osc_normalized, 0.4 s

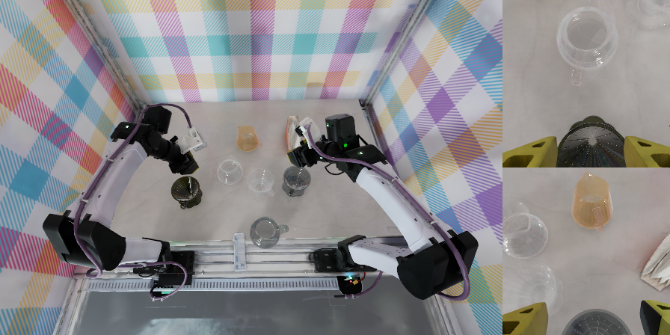R 311 -144 243, 56 52 -64, 67 -74 -2, 55. L 284 199 218, 24 -38 -89, -86 -51 -2, 39. Camera -108 0 854, 50 1 -87, -1 -100 -1

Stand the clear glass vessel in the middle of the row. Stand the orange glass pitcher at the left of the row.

[0.191, 0.094, -0.187, 0.022, -0.017, 0.052, -0.16, 0.129, -0.010, -0.244, 0.060, 0.038, -0.157, 0.19]
